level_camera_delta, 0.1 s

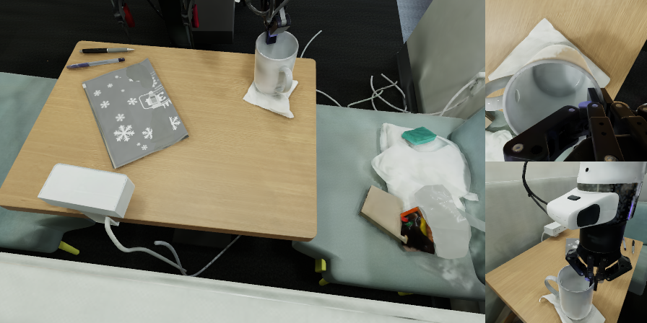R 63 434 533, 0 100 1, -26 0 96, 6. Camera 552, 0 89 46, 100 0 0

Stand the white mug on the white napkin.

R499501501500500500525
